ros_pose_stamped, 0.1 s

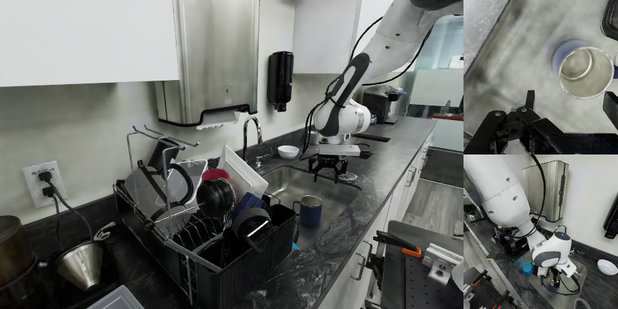R 414 -343 47, -1 1 -100, 90 43 0, 74. Camera 241 564 472, 54 -77 -34, -82 -57 -1
pose: {position: {x: 0.4140, y: -0.3435, z: 0.0472}, orientation: {x: -0.536, y: -0.844, z: -0.002, w: 0.006}}
gripper: {position: 0.0742}

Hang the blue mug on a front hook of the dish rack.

pose: {position: {x: 0.4131, y: -0.3440, z: -0.0001}, orientation: {x: -0.532, y: -0.847, z: -0.001, w: -0.003}}
gripper: {position: 0.0445}
